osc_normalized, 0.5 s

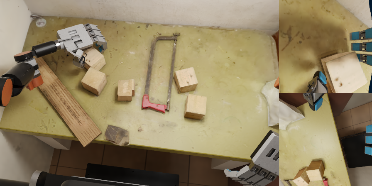R 272 -482 152, 55 0 -84, 48 -82 32, 141, tips -102 -34 150, -164 -200 127, -134 -219 125, -105 -236 123. L 620 255 59, -2 23 -97, 93 -35 -10, 94, tips -102 49 144, -129 162 144, -100 177 142, -67 185 140. Camera 62 -55 1167, 35 4 -93, 12 -99 0

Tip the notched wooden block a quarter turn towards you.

[0.000, 0.000, 0.000, 0.000, 0.000, 0.000, -0.99, 0.000, 0.000, 0.000, 0.000, 0.000, 0.000, 0.000, 0.000, 0.000, 0.000, 0.000, 0.000, 0.019, -0.010, -0.010, 0.000, 0.000, 0.000, 0.20, 0.013, 0.038, -0.015, 0.065, -0.100, 0.002, 0.129, -0.218, -0.026, 0.119, -0.220, -0.051]
